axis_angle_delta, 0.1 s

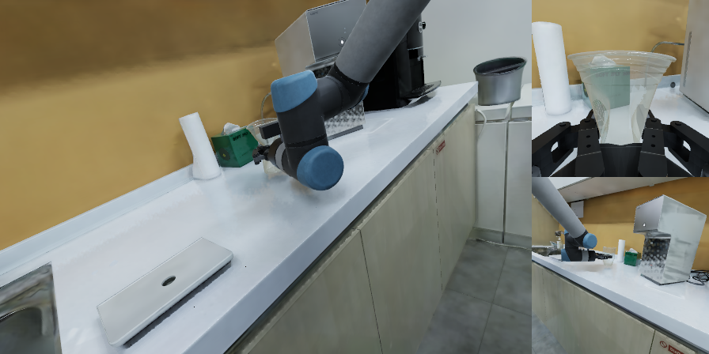R 719 23 83, 90 -43 0, -43 -90 0, 38. Camera 199 468 239, 75 -58 -33, -66 -70 -27

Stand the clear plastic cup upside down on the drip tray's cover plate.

position: 0.0 0.0 0.2; rotation: -0.02 -0.96 0.27 0.2; gripper: 3.8
